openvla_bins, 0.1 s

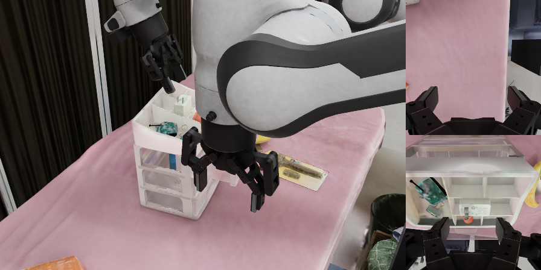R -65 -125 1008, 40 83 38, 35 -53 77, 58. L 38 91 661, 2 82 57, 86 27 -43, 85. Camera 760, -1 -82 -57

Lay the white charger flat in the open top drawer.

129 131 130 128 128 128 173 128 128 128 128 128 128 255
